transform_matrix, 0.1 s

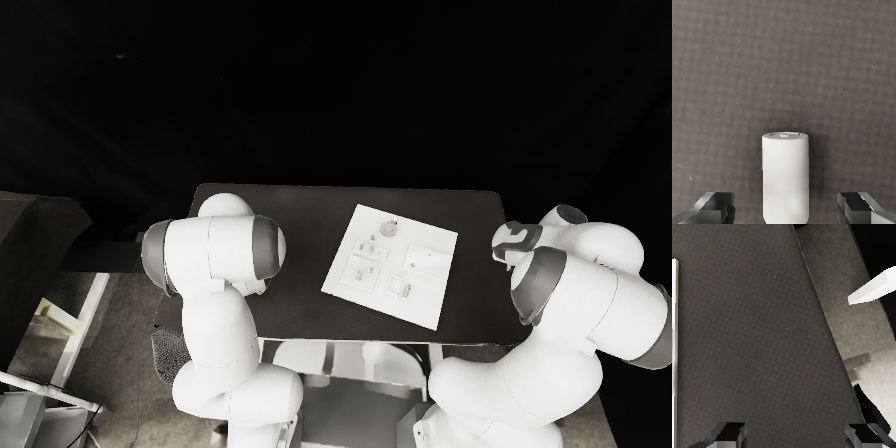R 419 -468 158, 0 0 -100, -28 -96 0, 53. L 373 339 53, 0 0 -100, 84 -55 0, 57. Camera -145 49 1152, 57 4 -82, 7 -100 1
right matrix: 0.960 -0.280 -0.003 0.419 -0.280 -0.960 0.002 -0.468 -0.003 -0.001 -1.000 0.158; gripper: 0.053
left matrix: 0.549 0.836 0.000 0.373 0.836 -0.549 -0.003 0.339 -0.003 0.001 -1.000 0.053; gripper: 0.057

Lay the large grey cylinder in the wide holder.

right matrix: 0.960 -0.280 -0.002 0.419 -0.280 -0.960 0.002 -0.468 -0.003 -0.001 -1.000 0.158
left matrix: 0.546 0.838 -0.003 0.374 0.838 -0.546 0.003 0.341 0.001 -0.004 -1.000 0.033
